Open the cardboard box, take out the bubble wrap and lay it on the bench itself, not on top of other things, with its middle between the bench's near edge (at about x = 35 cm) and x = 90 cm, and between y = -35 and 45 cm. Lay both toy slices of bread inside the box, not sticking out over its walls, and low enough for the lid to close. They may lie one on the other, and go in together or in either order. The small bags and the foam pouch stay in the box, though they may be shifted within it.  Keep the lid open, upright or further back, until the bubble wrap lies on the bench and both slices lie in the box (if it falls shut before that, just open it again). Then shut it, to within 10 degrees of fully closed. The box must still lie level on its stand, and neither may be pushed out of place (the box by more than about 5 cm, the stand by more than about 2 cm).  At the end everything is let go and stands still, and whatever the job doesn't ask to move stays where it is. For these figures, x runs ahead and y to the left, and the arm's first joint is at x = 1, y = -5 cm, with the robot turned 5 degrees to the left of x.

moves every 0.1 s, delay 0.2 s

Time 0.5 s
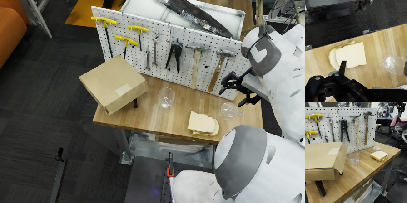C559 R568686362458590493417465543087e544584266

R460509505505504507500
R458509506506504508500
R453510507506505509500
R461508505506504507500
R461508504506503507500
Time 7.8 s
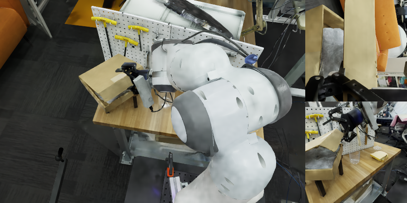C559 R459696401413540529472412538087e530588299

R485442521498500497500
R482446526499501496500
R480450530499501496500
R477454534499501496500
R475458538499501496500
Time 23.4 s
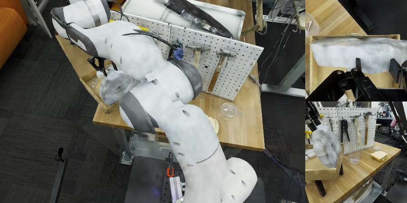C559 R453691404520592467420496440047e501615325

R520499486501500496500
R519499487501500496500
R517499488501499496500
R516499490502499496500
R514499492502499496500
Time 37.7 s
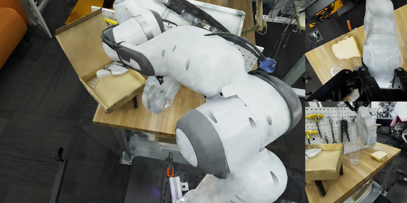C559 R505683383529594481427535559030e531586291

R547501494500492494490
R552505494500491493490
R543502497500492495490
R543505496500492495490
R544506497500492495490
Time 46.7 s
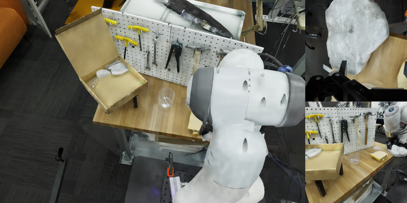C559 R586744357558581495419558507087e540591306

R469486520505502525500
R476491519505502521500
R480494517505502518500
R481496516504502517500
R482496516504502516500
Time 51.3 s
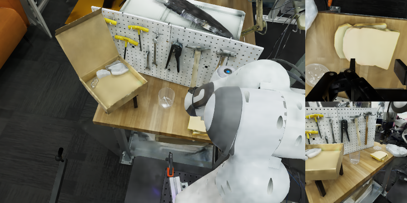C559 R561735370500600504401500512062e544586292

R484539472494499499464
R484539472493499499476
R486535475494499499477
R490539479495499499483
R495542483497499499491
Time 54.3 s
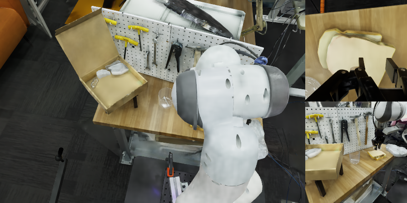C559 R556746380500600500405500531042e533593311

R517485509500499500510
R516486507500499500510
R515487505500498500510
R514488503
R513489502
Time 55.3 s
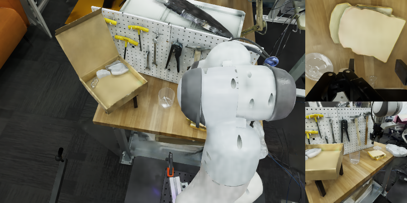C559 R565740389501600505405499531067e535592310

R509492498
R507493496
R506494495
R506495494
R506495494
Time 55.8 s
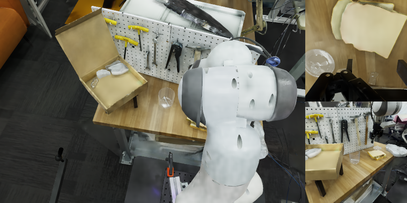C559 R566739391501600506405499531070e536592310

R505495495
R502495497
R499496498
R498498499
R498501499
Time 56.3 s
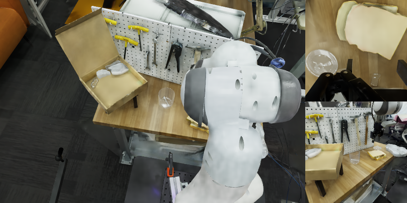C559 R568738389501600504404500529070e537592309

R499502498
R499503498
R499503498
R499502499
R499502500
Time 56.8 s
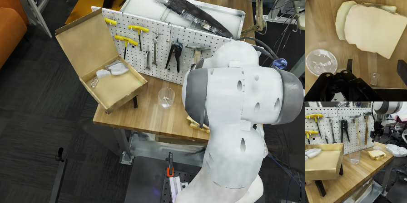C559 R568737389500600504405499530070e537591309

hold
hold
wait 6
R505514506501502499500
R509527512501504499500
R512537515501505499500
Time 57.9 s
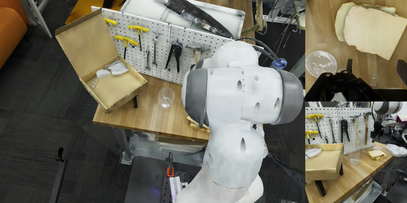C559 R567737389500600503405499530070e537592310

R517546519500505499500
R520550523500505499500
R520548524500505499500
R518549522500504500500
R515551520
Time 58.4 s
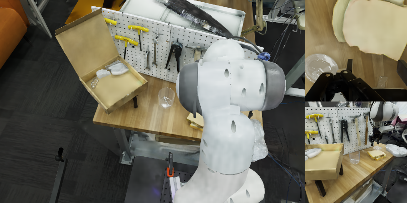C559 R570749392502600505407500537070e536598320

R511538516
R508536513
R506534511
R504530509
R503527507
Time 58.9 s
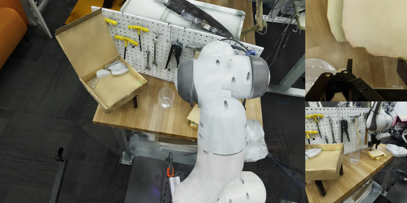C559 R574763396504600504408502540070e537609332

R502519501500501501500
R500512496
R498506493500502502500
R496502490
R496501485500505502500
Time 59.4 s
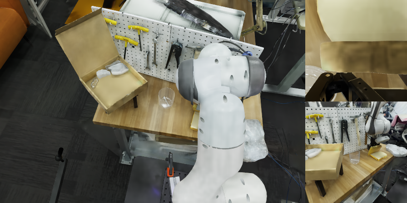C559 R574770396504600504409502541070e538613336

R496500480499507502500
R496498478499510502500
R496496478500511502500
R495494480500511501500
R495493483500509501500
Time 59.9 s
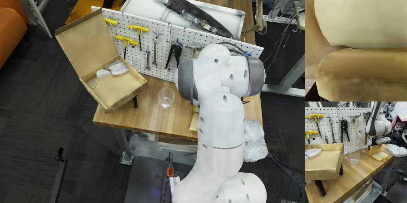C559 R573771392503600502412501547070e538613336

R495493485501509501500
R496493486501509501500
R497493485501509501500
R497494485500508502500
R497494487500507501500
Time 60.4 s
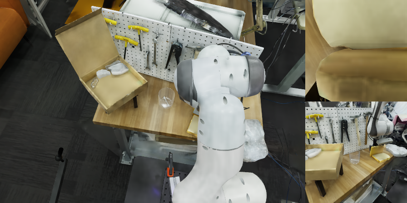C559 R572771387503600502417501556070e537612335

R497494491500505501500
R497494494501503501500
R498494495
R499494495
R499494495
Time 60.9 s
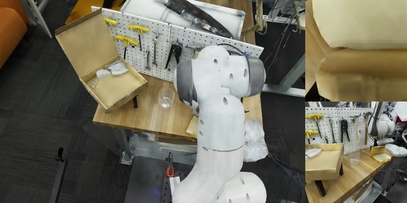C559 R571771385503600501420501560070e537611335

R498494496
R499495498
R500497499
hold
hold
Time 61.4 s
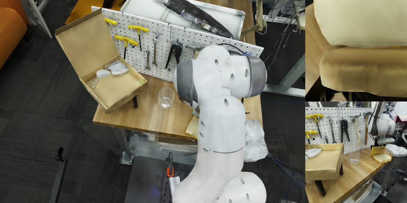C559 R571770384502600502421500562070e537610334

R501502500
R501502500
hold
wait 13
R500500502
R500500502
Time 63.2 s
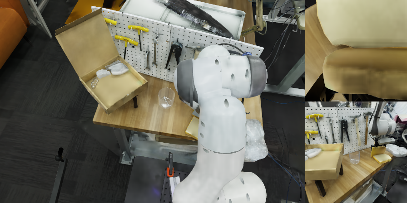C559 R571770383502600502421500561070e536610333

R501490503
R502480504501499499500
R500470503
R495462500
R488465492
R485471484
R485480480
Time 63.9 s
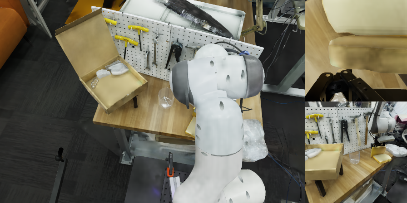C559 R573764386505600503420502560070e534608331

R487486479
R489489481
R490490483
R491491486
R491490487
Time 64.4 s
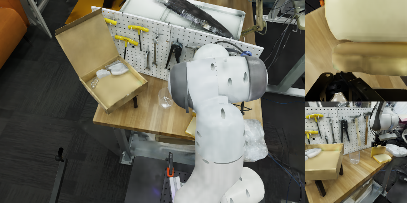C559 R570760383503600503420501560070e532603326

R491490487
R491490486
R492489488
R494489490
R495490493
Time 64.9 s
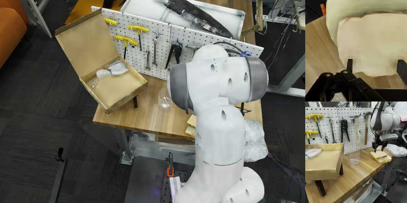C559 R568760380503600502420501560070e532602325

R496490494
R497491495
R497491495
R497491495
R497493496
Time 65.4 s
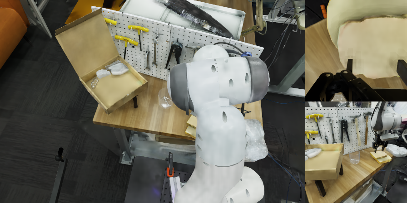C559 R567760379503600502420501560070e532601324

R498496498
hold
hold
R502502501
R502503502
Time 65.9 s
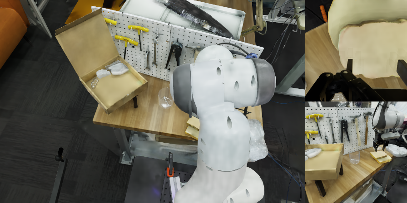C559 R566757377502600503420500560070e533599321

R502503501
R502503501
R502503502
R502503501
R502503501
R502503502
R502503502
R502502502
R501501502
R501501502
R501500502
hold
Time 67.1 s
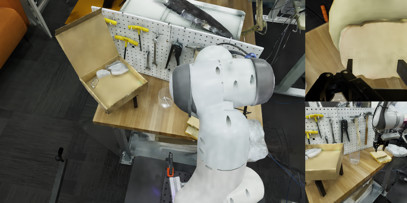C559 R566758377503600503420501560070e532600321

hold
hold
hold
hold
R493501496500499501487
R487502492500497501487
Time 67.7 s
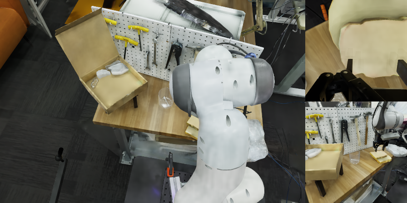C559 R567758378503600503420501560070e532600322

R483503489500495501474
R481503485500495500486
R486505486500496500487
R491506488501497500500
R495507491
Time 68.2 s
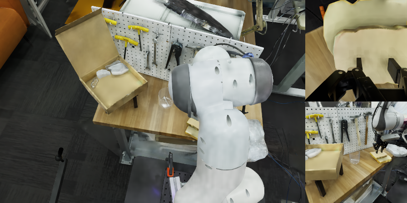C559 R562759377502600502418501558044e532600322

R498509493
R498507491
R497505489
R495502487
R496501488
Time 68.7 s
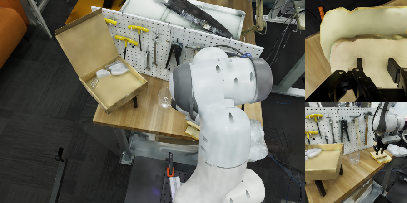C559 R560762375502600503418500557044e533601323

R495500487
R494499485
R494499484
R494499485
R495498486
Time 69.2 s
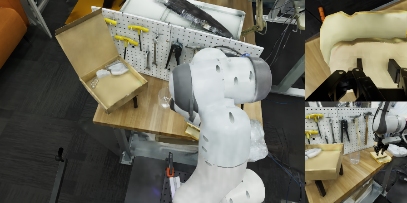C559 R559762374503600503418501557044e532601323

R496497487
R497497489
R497497489
R497497489
R497497490
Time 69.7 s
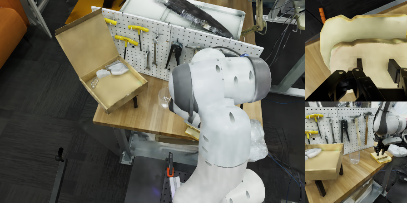C559 R558763372503600503418501557044e532601323

R498496492
R499496495
R499497499
R500498501
R500499503
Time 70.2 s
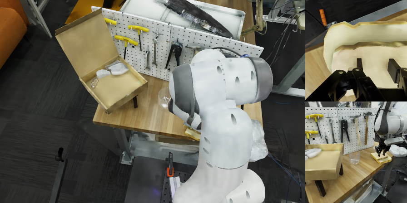C559 R558762369503600503417501556044e532600322

R500499504
R500499504
R500500504
R500500503
R500500503
R500500503
R500500503
R500500503
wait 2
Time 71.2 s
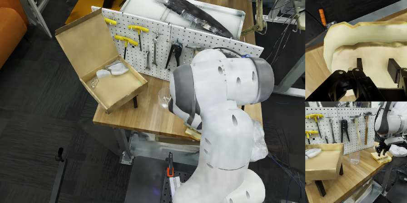C559 R558762370502600503417500556044e533600322

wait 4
R498502495
R496503492
R493503488
R491503485
R492502484
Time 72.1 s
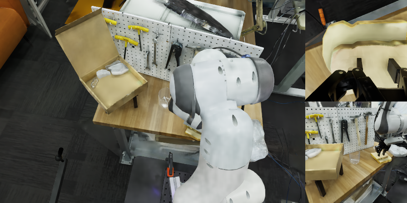C559 R557762370502600504417500556044e533600322

R495501485
R496500485
R495499485
R495499484
R495498484
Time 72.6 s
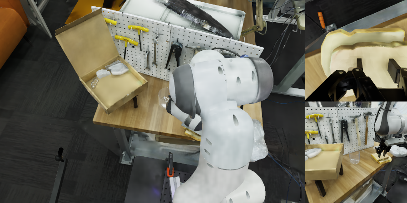C559 R555763368501600503418499557044e532600322

R496498486
R498498488
R499497490
R500497492
R501497492
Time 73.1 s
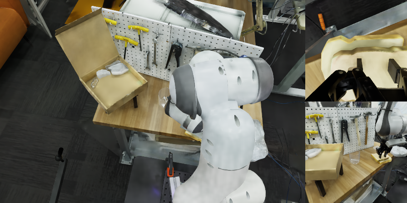C559 R553763365501600503418500557044e532599321

R501497492
R501497493
R500498495
R500498498
hold
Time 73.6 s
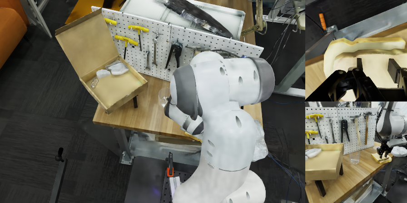C559 R553763364502600503417500556044e533599321

R500500502
R500500503
R500500502
R500500502
R500500502
R500500502
R500501502
R500501502
R500501502
R500501502
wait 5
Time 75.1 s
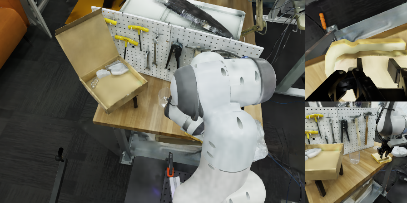C559 R553762363502600503417500556044e533598320

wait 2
R502493503499498500500
R503484507499497500500
R510484519498497500500
R512486529
R512490531
R515495534498501502500
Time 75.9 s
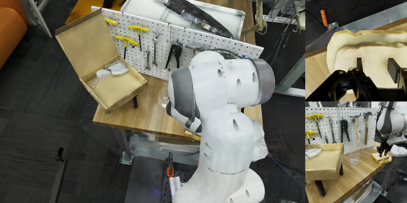C559 R556760367503600503416501554044e531598319

R519499536497501501500
R518502529496501500500
R520505528495501499500
R520507527495501499500
R518507523496501499500
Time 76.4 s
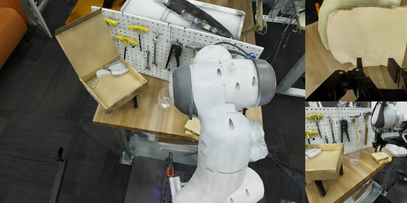C559 R561756380499600504416497553044e532599320

R516507519496501499500
R511515509496500498500
R507522502496500498500
R503527497496500498500
R501529496497500498500
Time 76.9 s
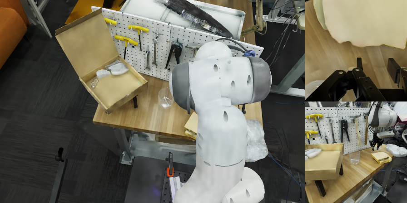C559 R566757388499600503416497554044e533602325

R499521494
R498513492
R498506493
R497501492
R497499489
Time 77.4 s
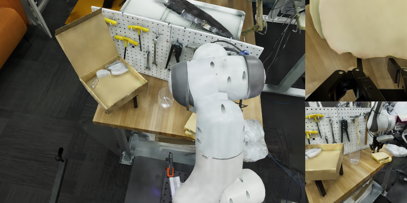C559 R565764386499600500416500554044e533606329

R497498487
R497498487
R495496487
R494495487
R493493486
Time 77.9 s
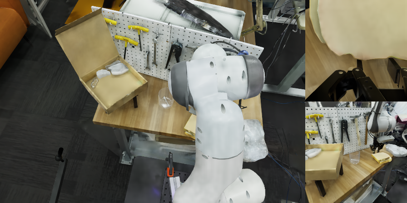C559 R564765384500600500416500554044e533606329

R493492487
R494492489
R495493491
R496494492
R496494493
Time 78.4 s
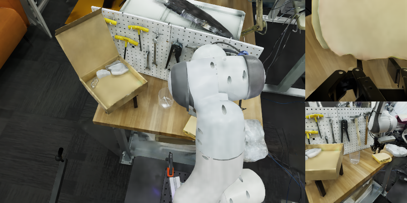C559 R563765382500600500416500554044e532605329

R496495494
R498496495
R500497497
R502499499
R503500501
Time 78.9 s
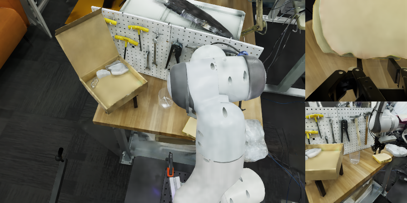C559 R562764380500600500415500553044e532604327

R502501502
R500501502
R499501502
R499501502
R500501501
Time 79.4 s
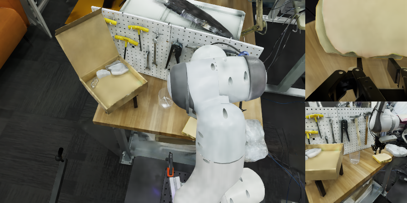C559 R562763380501600500416500554044e532604326

R501501501
R501501501
R501501501
R501502501
R501502501
R501502501
R501502501
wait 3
R501502500
R509505501500500500519
R517507503501501500519
R520512503501501500526
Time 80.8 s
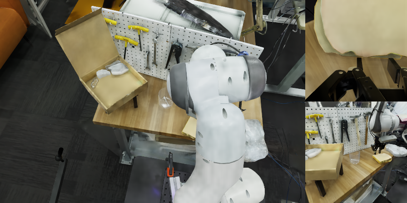C559 R562763380501600500416500555044e532604327

R519516503501500500514
R513520502501500500507
R507522501
R501518499
R497512496502501499500
